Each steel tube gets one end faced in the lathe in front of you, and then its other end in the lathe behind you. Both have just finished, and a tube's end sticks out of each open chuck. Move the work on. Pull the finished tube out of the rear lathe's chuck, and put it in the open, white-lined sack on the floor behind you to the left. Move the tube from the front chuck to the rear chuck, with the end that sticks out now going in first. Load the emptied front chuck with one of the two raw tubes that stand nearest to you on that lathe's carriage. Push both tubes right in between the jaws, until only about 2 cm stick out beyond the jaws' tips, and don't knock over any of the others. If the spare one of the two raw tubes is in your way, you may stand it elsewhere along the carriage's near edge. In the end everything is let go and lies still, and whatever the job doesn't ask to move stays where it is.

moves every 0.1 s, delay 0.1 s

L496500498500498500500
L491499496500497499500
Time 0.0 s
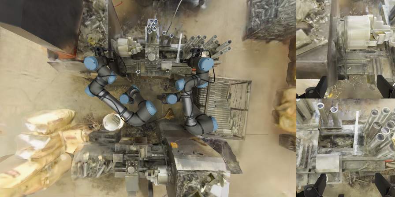C593 R594698324504589546600498497087 L419699327501588547600499500087

L480499491500492499500
L472498487501490498500
L460496479501484498500
L453497473502481497500
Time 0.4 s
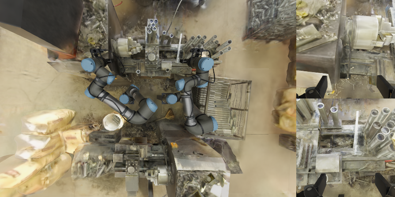C593 R594698324504589546600498497087 L412699323498588547599497510087

L443496464502476497500
L438495458503473496500
L435495450503470496468
L437494446503468496468
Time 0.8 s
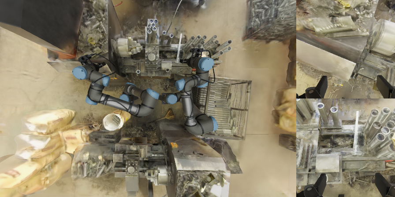C593 R594698324504589546600498497087 L391697310487587547592492539087

L441495440504468497468
L445495436504467497483
L451495431505467497500
L455496428504466497500
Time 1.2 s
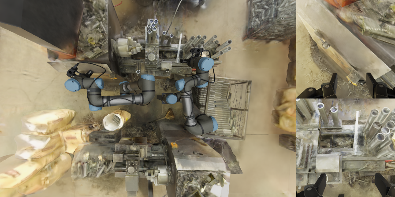C593 R594698324504589546600498497087 L370696288472586543568486572055

L461496424505466498500
L466497423505466498500
L473497420506466498500
L478498418505466498500
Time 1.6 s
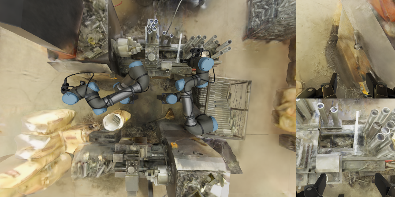C593 R594698324504589546600498497087 L356695261459585534531479593055

L485499416505466499500
L490499416505466499500
L497500416506466500500
L502501415506466500500
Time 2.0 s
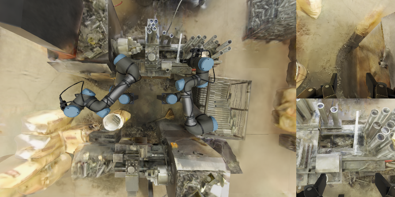C593 R594698324504589546600498497087 L350695231449584519490472596055

L509502415505467501500
L513503416505467501500
L520505417505467501500
L524505418506467501500
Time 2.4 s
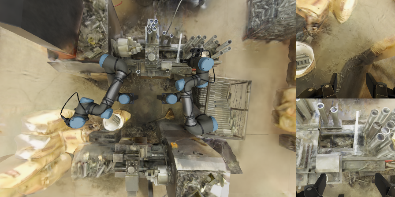C593 R594698324504589546600498497087 L353696200444583501452466581055

L530506420506468502500
L533507421506469503500
L539507424505469503500
L542507425505469503500
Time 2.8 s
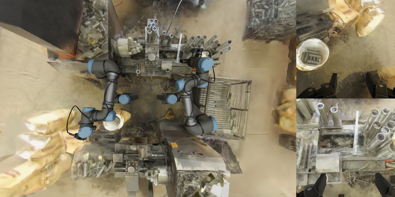C593 R594698324504589546600498497087 L364698171444582484426460553055

L547507428505469503500
L549508430505470504500
L553507432504471504500
L554506433504472505500
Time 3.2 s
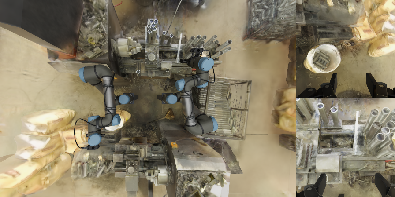C593 R594698324504589546600498497087 L380700145450581468413454519055

L556505435504473505500
L557504436504473506500
L559503437503474506500
L560502437503474506500
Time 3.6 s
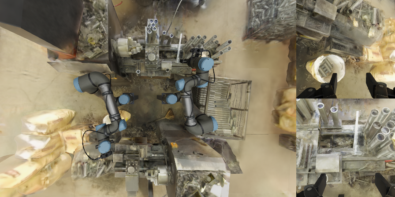C593 R594698324504589546600498497087 L400702121458580457415448487055

L560501437502476506500
L559501437502477506500
L558501436502479506500
L557501436502480506500
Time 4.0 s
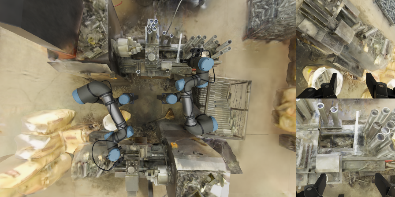C593 R594698324504589546600498497087 L422703098467578447428443461055

L555502434502481507500
L554504433502482507500
L551506431502484507500
L549508430501486506500
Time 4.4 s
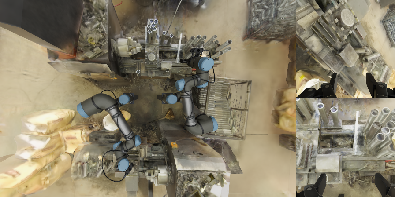C593 R594698324504589546600498497087 L441704074473577442444439444055

L546512430501487506500
L545516429501487506500
L542522429501488507500
L540526429501488507500
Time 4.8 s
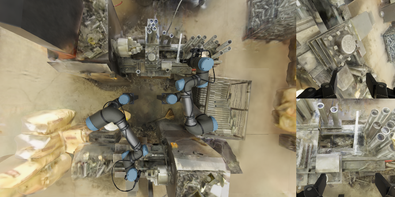C593 R594698324504589546600498497087 L458708049477576439459436435055

L536532431501489507500
L535535432501490506500
L532543435501491507500
L531547437501491507500
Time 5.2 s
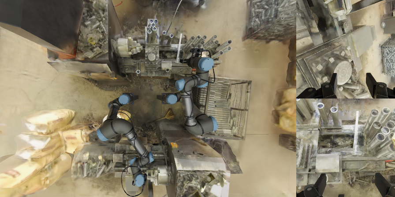C593 R594698324504589546600498497087 L471720024479575437473434430055

L528554442501491507500
L527554445501491506500
L523553454501492506500
L520549460500493506500
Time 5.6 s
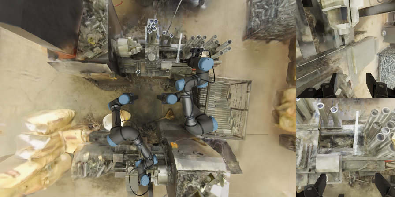C593 R594698324504589546600498497087 L481739003480574436487433427055

L515540470500495504500
L513534476500496503500
L509523485501497502500
L505517490500498502500
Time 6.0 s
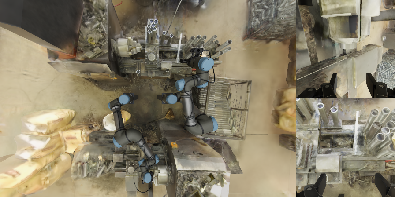C593 R594698324504589546600498497087 L487753000480574435495433426055

L502507495
L501504498
hold
hold
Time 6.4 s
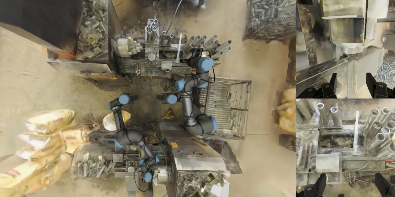C593 R594698324504589546600498497087 L487756000480573435497433426055

hold
L503504496
L506507493
L513515485
L516520481
L515523477
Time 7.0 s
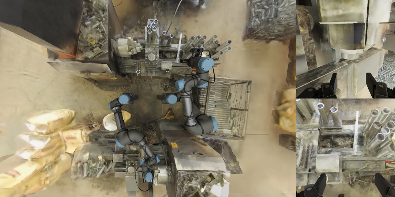C593 R594698324504589546600498497087 L490759000480573435497433426055

L510523479
L505520482
L501517486
L499511491
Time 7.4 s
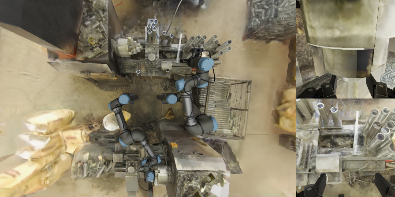C593 R594698324504589546600498497087 L494767000480573435497433426055

L499507494
L499503497
L499502498
hold
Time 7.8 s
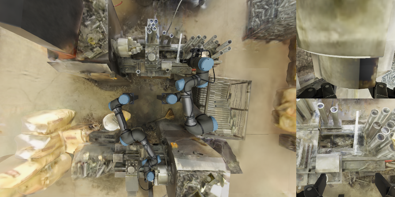C593 R594698324504589546600498497087 L494769000480573435497433426055

hold
hold
L500500500500501500460
L500499500500501500460
L500499500500501500460
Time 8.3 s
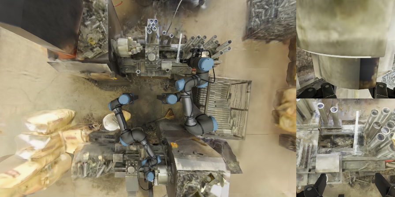C593 R594698324504589546600498497087 L493769000480573435497433426050

L501500500500500500460
L499499500500500500460
L497498499500500500460
L488497499
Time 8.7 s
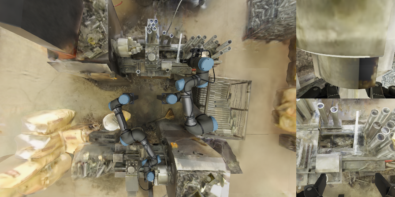C593 R594698324504589546600498497087 L493769000480573435497433426045

L480495499
L470495500
L467496501
L465499501
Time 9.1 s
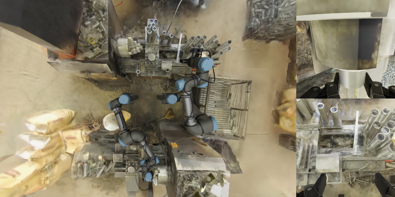C593 R594698324504589546600498497087 L486769000480573435497433425045

L467502501
L475503501
L482503501
L491501500
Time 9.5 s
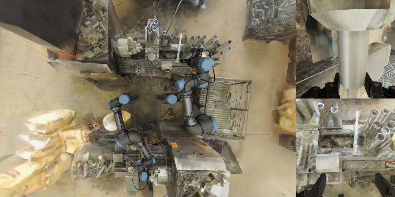C593 R594698324504589546600498497087 L476770000480573435497433426045

L495500500
L498499501501500500514
L499499501500500500513
L499499501500500500513
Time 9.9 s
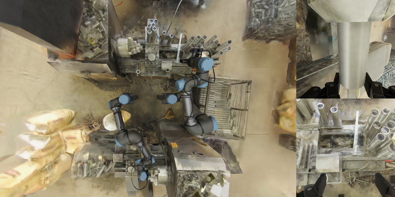C593 R594698324504589546600498497087 L474770000480573435497433426046

L499499500500500500511
L505497500
L512497499
L526499499
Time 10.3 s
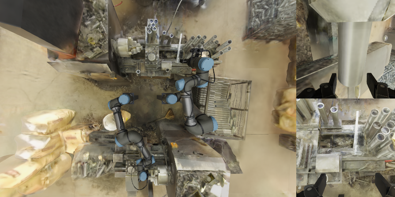C593 R594698324504589546600498497087 L475770000480573435497433425058

L537502499
L540502499
L537501499
L526502499
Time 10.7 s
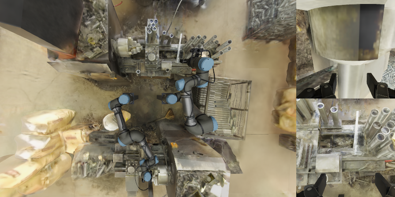C593 R594698324504589546600498497087 L487769000480573435497433426058

L517502499
L506503500
L502502500
L500503501
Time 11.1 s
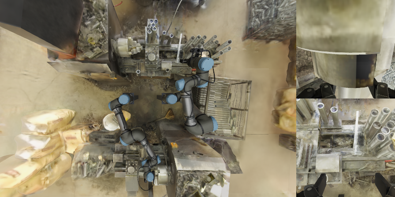C593 R594698324504589546600498497087 L493769000480573435497433425058

hold
hold
hold
hold
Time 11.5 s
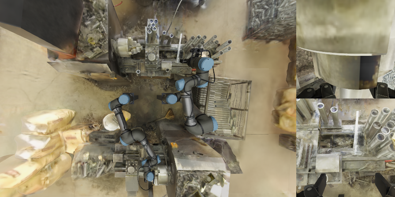C593 R594698324504589546600498497087 L493770000480574435497433425058

L500499500500500500460
L500499500500500500460
L500500500500500500460
L500500499500500500460
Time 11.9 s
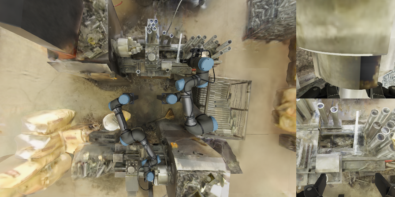C593 R594698324504589546600498497087 L493770000480574435497434425045

L498500500500500500460
L495499500500500500460
L487501500
L479500500
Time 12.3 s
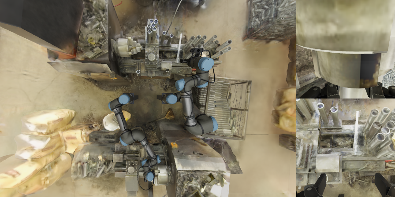C593 R594698324504589546600498497087 L492770000480574435497434425045

L472501500
L469501500
L469501500
L470501501
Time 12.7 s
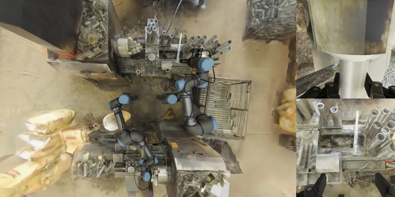C593 R594698324504589546600498497087 L482771000480574436497434425045

L477500501
L483500500
L493499499
L497499500
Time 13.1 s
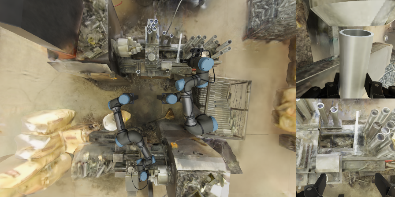C593 R594698324504589546600498497087 L475771000480574435497434425045

L499495499
L499492498
L500479495
L499470494
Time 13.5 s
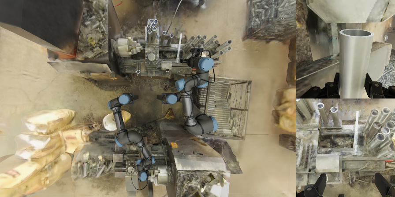C593 R594698324504589546600498497087 L475769000480574435497434425045

L499452496
L499444500
L496430508
L493426515500501499490
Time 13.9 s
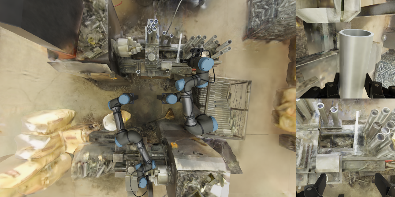C593 R594698324504589546600498497087 L474753000480574436497434425045

L484432531502504497490
L477442542504506495490
L465456556505509494490
L459465561506510494490
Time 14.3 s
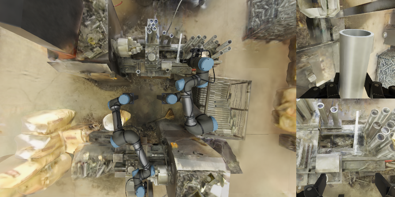C593 R594698324504589546600498497087 L469730000480577439490436423045

L452477566506511494490
L450480566506511493490
L446488566506512494490
L445491564506513494490
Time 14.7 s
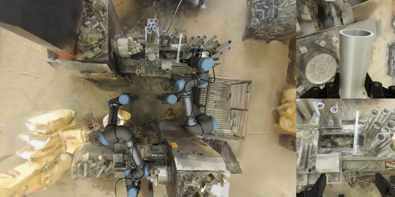C593 R594698324504589546600498497087 L452721012478583448475444421045

L442497562506514494490
L440499561505514494490
L438503560505515494490
L438505559505516494490
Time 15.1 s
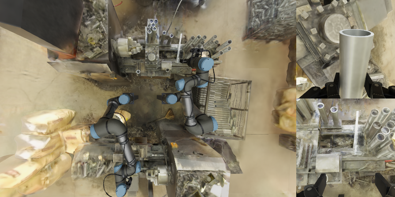C593 R594698324504589546600498497087 L431719035476588458458452423045

L438509558506518493490
L437511557506518493490
L437516556506519493490
L437518555505520494490
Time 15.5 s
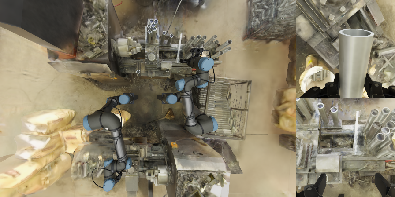C593 R594698324504589546600498497087 L409723056476592470438461432045

L438524554505522493490
L438527553506522493490
L440534550506523492490
L441538547506523493490
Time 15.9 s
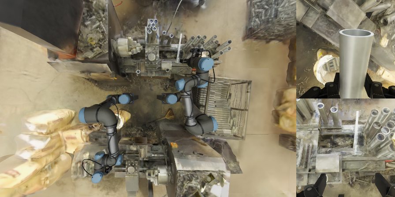C593 R594698324504589546600498497087 L386731075478596482419472449045

L444547543506524492490
L446552539506524492490
L452562534507523492490
L455566530506522493490
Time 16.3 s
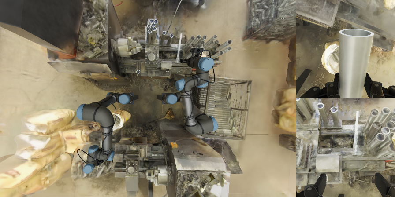C593 R594698324504589546600498497087 L366748091484599495405483474045

L460571527506521493490
L462573526506520493490
L467576526506519493490
L470577526506518493490
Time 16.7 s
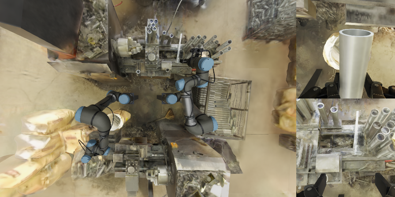C593 R594698324504589546600498497087 L352772101493600506400493499045

L474579528505517493490
L476579528505517494490
L482572528505515495490
L485563526505513495490
